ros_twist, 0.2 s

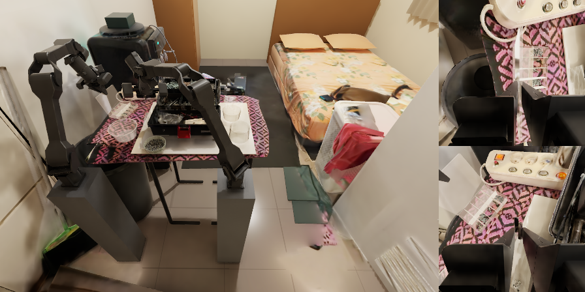R 390 110 109, 51 38 -77, 39 -90 -19, 8. L 450 331 92, 13 -32 -94, -23 -93 28, 1. Camera -462 -249 628, 71 0 -70, 1 -100 0

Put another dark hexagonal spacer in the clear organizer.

right_twist: {linear: {x: 0.067, y: 0.143, z: -0.049}, angular: {x: -0.19, y: -0.58, z: 0.73}}
right_gripper: {position: 0.000}
left_twist: {linear: {x: 0.000, y: 0.000, z: 0.000}, angular: {x: 0.00, y: 0.00, z: 0.00}}
left_gripper: {position: 0.000}
